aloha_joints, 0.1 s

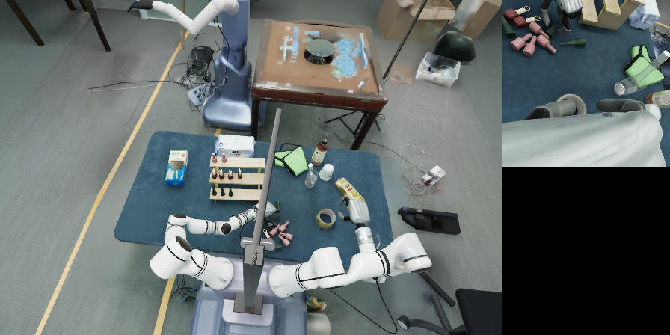R joints 17 -54 -9 -107 -79 87 9, 340 -374 227, 36 55 -75, 92 -7 39, 26, tips -3 100 121, -12 126 142, -19 82 91, -37 86 78, -52 84 64. L joints -44 -118 -28 -72 69 25 45, 326 -88 28, -22 -43 -88, 88 -48 2, 29, tips -31 92 119, -27 117 154, -7 83 92, 3 93 75, 22 92 73. Camera -185 -1 1327, 54 4 -84, 10 -99 2
[-0.773, -2.059, -0.484, -1.249, 1.198, 0.433, 0.794, 0.31, -0.031, 0.092, 0.119, -0.027, 0.117, 0.154, -0.007, 0.083, 0.092, 0.003, 0.093, 0.075, 0.022, 0.092, 0.073, 0.304, -0.950, -0.158, -1.876, -1.374, 1.519, 0.152, 0.25, -0.003, 0.100, 0.121, -0.012, 0.126, 0.142, -0.019, 0.082, 0.091, -0.037, 0.086, 0.078, -0.052, 0.084, 0.064]

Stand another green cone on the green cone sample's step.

[-0.786, -2.110, -0.488, -1.161, 1.285, 0.417, 0.705, 0.36, -0.031, 0.093, 0.118, -0.027, 0.117, 0.154, -0.007, 0.083, 0.092, 0.003, 0.093, 0.075, 0.022, 0.092, 0.073, 0.304, -0.950, -0.158, -1.876, -1.374, 1.519, 0.152, 0.30, -0.003, 0.100, 0.120, -0.012, 0.125, 0.142, -0.019, 0.082, 0.091, -0.037, 0.086, 0.078, -0.052, 0.084, 0.064]
